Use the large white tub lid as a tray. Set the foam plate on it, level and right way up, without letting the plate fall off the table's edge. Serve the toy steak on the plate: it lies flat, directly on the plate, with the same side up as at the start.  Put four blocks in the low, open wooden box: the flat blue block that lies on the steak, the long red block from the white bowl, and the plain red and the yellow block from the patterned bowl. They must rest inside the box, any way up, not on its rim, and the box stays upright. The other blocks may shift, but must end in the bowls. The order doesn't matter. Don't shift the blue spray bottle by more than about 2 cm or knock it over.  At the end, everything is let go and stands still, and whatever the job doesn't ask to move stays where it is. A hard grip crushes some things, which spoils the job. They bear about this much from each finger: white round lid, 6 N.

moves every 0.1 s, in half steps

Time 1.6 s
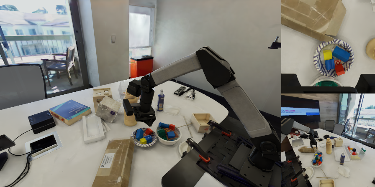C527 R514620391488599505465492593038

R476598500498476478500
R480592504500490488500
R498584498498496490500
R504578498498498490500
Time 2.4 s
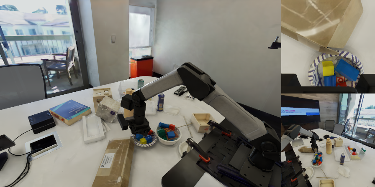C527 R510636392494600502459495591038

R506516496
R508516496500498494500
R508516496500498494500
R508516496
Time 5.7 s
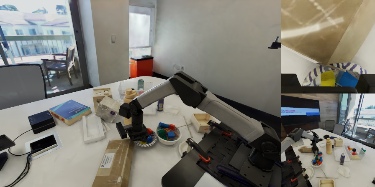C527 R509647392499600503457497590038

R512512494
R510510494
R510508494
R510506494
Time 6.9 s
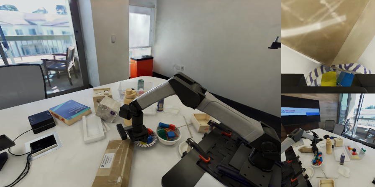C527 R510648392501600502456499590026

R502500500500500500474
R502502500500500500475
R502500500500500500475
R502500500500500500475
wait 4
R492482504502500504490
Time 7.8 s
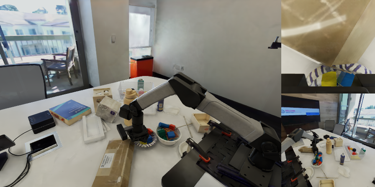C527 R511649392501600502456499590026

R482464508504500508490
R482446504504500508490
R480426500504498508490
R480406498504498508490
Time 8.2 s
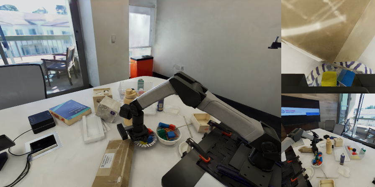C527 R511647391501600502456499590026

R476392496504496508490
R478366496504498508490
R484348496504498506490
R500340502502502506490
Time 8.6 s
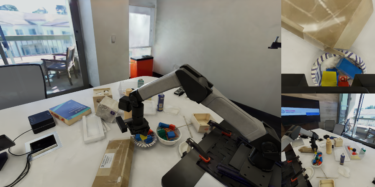C527 R510633390501600502455499589026

R512338510502508506490
R542376526504534512490
R568416539506560514490
R607460555506582514490
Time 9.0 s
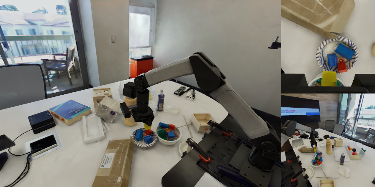C527 R518618392499600502468498595026

R621488567506592516490
R623496567508592516490
R617492565510588516490
R609480567514584516490
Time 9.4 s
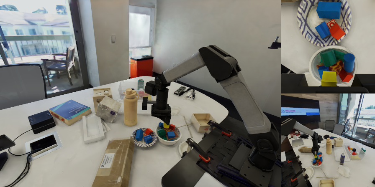C527 R545622399502600500514500599026

R609476569516582516490
R613476569516582516490
R617478569514582514490
R621480567514582512490
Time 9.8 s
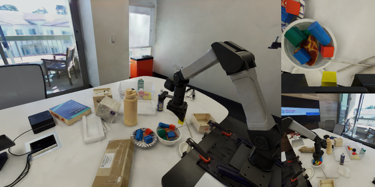C527 R568622407501600501553499585026

R621480565514582510490
R623480563512582510490
R623480563512582508490
R623480563512582508490
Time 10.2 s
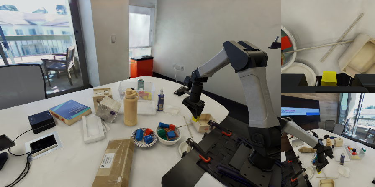C527 R591623414501600502584498554026

R623482565512582508490
R615486571514576506490
R609494571514572506490
R585512561512554504490
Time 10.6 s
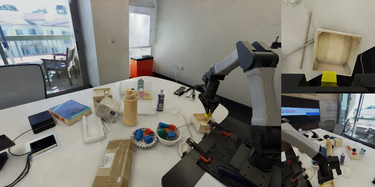C527 R612622422501600507598498517026

R565526555512538504490
R535548548512520502490
R514566546514508502490
R506574538512502502490
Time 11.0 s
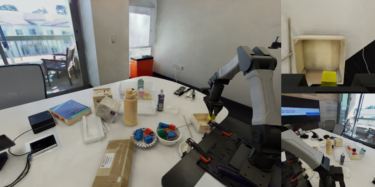C527 R619631426501600509600498506026

R508578530510502502490
R508574518508502502490
R508570512506502500490
R508556506504502500490
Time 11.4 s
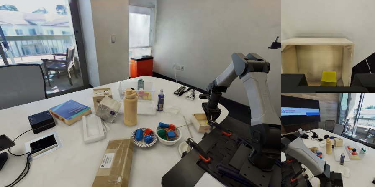C527 R619643425501600508600499506026

R506544506502502500490
R506526508
R506512512
R506502516
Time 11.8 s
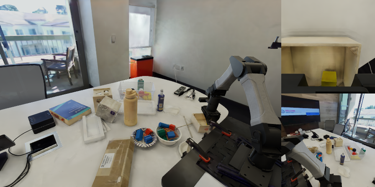C527 R619647425501600507600499506026

R506500516
R506500514
R504500512
R502500510
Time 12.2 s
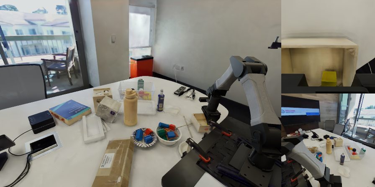C527 R620647425501600508600499505026

R500500510
R500498508
R500498506
R500498504
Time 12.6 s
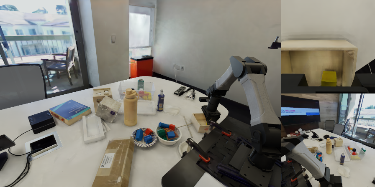C527 R620647426501600509600499505026

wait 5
R500498500500500500514
R500498500500500500514
R500498500500500500513
hold
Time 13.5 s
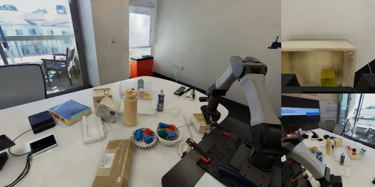C527 R620647426501600509600499505038

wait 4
R500482510504500500500
R502466522510500500500
R494440520508500500500
R484416516508500500500
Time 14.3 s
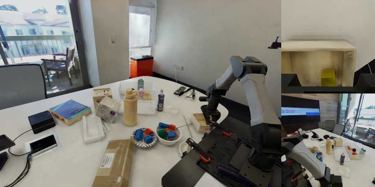C527 R620646427501600509600499505037

R482378512508500500500
R482356510508500500500
R464364498506492500512
R446384487502486498512
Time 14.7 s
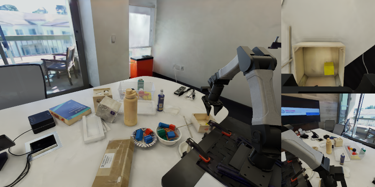C527 R619630429501599514600498506043

R418428469496460492507
R400462457492438486500
R387488447490422482500
R385498441490416478500
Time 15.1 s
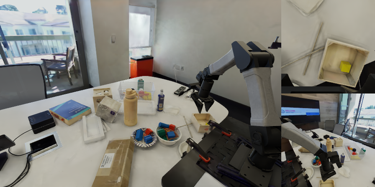C527 R603622427500599514595496532050

R391496447494414476500
R396490455498414476500
R396486461502414476500
R396486461502416478500
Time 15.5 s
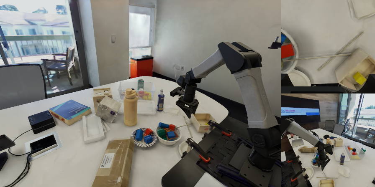C527 R580624418503599511566490574050

R396484461502418478500
R396484461500418478500
R396484465500418478500
R394486471500416478500
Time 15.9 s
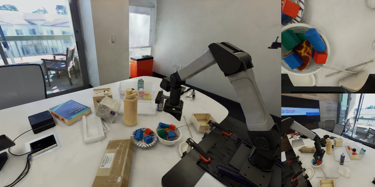C527 R559622412505599514527485595050

R394494471500416478500
R398500465498416474500
R400500461498416474500
R398498463498414474500
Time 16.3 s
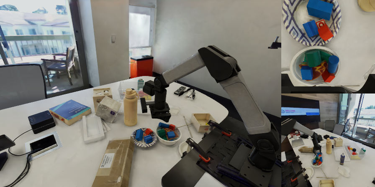C527 R538621407505598517483484597050

R394498469500416476500
R392500475502418478500
R410512483504430484500
R432524489506442486500
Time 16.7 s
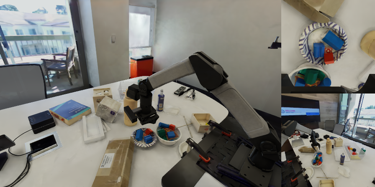C527 R519621402502598520446484583050

R464548498504466490500
R478568510506486494500
R498572518504498494500
R512566518502502494500
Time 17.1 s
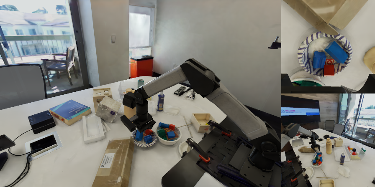C527 R516631401504598519438488577050

R512538516
R508516516
R502504512
R500502506
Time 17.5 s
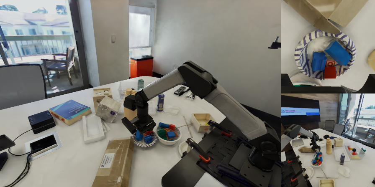C527 R517634403504598519439488578050

R502502504
R502502504
R504502504
R504504502
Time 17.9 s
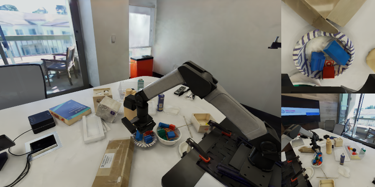C527 R516634403504598520439487578050

R504504500
R504504498
R504504496
R504506496
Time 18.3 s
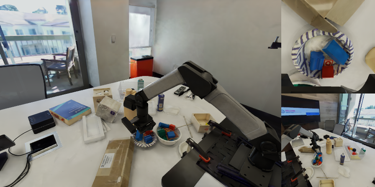C527 R516634404504598521439486578050

R504504496
R504504498
R502504498
R502502498
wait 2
R498516508502496502500
R496530516502492504500
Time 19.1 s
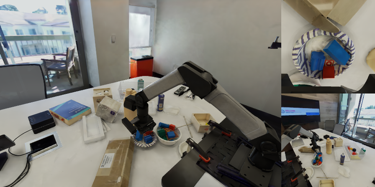C527 R517635404504598521438486577050

R500540518502492502500
R504544520502494502500
R504536520
R504528518502500502500
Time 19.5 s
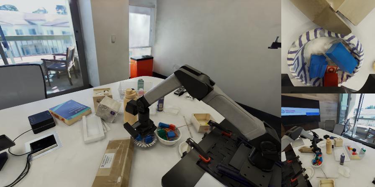C527 R519642405505598520436488575050

R502520516
R502518514500500502500
R500510512
R498504510
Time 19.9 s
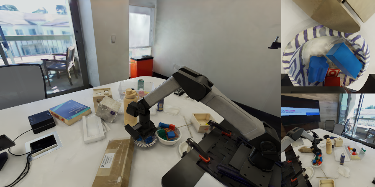C527 R520645406506598520435488575050

R496498510
R494496508
R494496508
R494496508
R494496508
R494496506
R494496506
R494496504
R496498504
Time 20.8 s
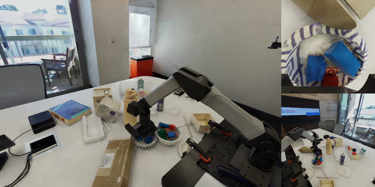C527 R520645407505598521436487576050

R496500500
R496500498
R496500496
R496500496
R498502496
hold
R500502498500500500460
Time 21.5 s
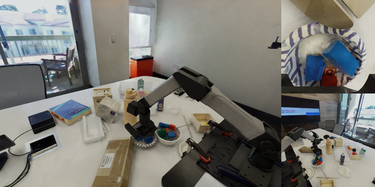C527 R519645408505598521436487576044

R500500498500500500460
R500500498500500500462
R500500498500502500475
R502500500500502500475
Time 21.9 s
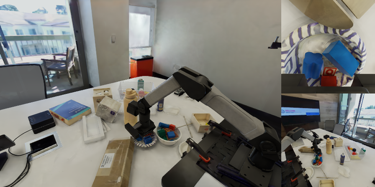C527 R519645408504598521436487576026

R502500500500502500475
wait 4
R492482504502500504490
R484462510506500508490
R486444508504500506490
R488424508504500506490
R490404506504500506490
R490386506504500506490
R492360506504500506490
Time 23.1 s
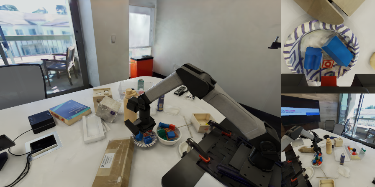C527 R519638408504598521436487576026

R498346504504500506490
R522360508504516508490
R542380512504532514490
R570424519504558520490
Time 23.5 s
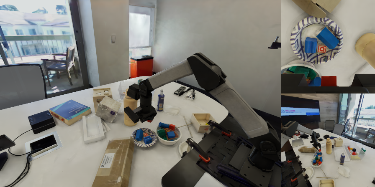C527 R519622409501597523440482578026

R598466527504576526490
R612494531504588528490
R606502535506590532490
R594494537510588534490
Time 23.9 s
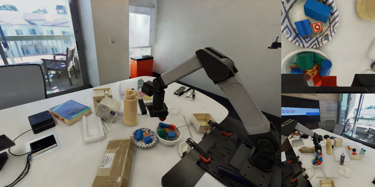C527 R538623412504598521476480595026

R586484539512584536490
R586476541514582536490
R588474541516582534490
R590474541516580534490
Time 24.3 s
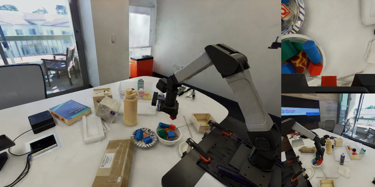C527 R558624418502597524526477594026

R590476541514580532490
R592478539514580532490
R592480541514580530490
R594480537514578530490
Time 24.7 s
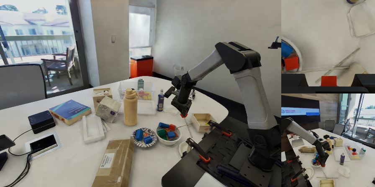C527 R576625423501596526565479573026

R594480537514578530490
R596478535514578528490
R596478537514580528490
R596478537514580528490
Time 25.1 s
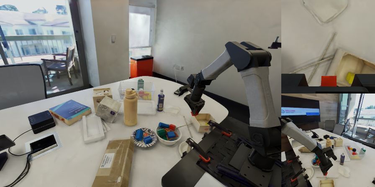C527 R594626428502596529591486539026

R594478537514580528490
R592480539514576526490
R590482543516574524490
R575494549518554518490
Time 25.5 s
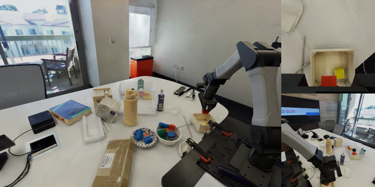C527 R611625432504595532600496499026

R563510549518538512490
R534544538512518506490
R514568528508506502490
R504576522
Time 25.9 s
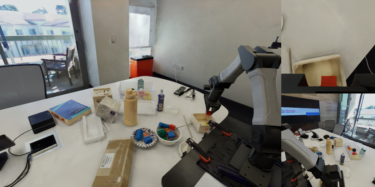C527 R618633436506594535599499487026

R506574522506498500490
R508564522506500500490
R508558522
R506546518504500500490
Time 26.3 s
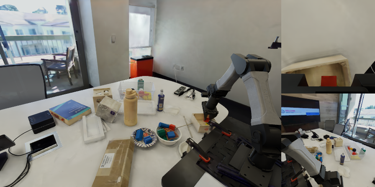C527 R618646436505594533599499487026

R506536514502500500490
R506522506
R506510504
R506496508
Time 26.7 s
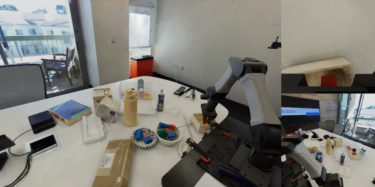C527 R618650436505594533599499487026

R506496506
R506496506
R506498506
R504496506
R502498506
R500498504
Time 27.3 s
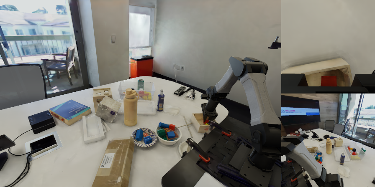C527 R619650437505594533599499486026

R500498504
hold
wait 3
R500500498500498500514
R500500498500500500513
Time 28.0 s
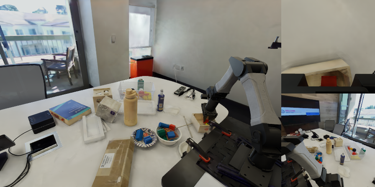C527 R619650437505594534599499487032

R500500500500500500513
hold
hold
hold
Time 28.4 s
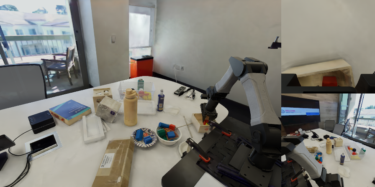C527 R619650437505594534599499487038

R502482510506500500500
R502462520510500498500
R496438512510500498500
R488412504508500498500
R486376494508500500500
